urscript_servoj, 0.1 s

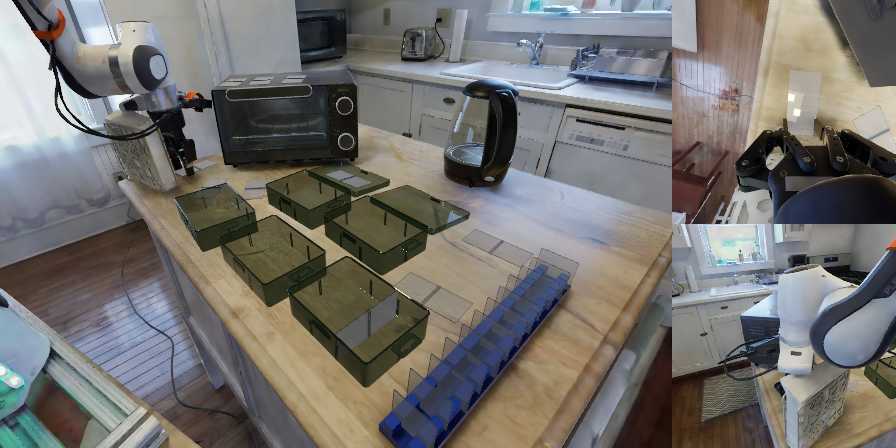R joints 15 28 11 -119 -11 149 -141, 535 254 10, 3 0 -100, -7 -100 0, 51. Camera 9 -560 384, 71 45 -54, 52 -85 -4
servoj([0.2562, 0.4862, 0.1898, -2.0855, -0.1984, 2.5925, -2.4680])
rq_move(109)

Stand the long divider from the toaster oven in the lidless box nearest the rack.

servoj([0.2436, 0.4604, 0.2037, -2.0861, -0.1819, 2.5581, -2.4860])
rq_move(139)
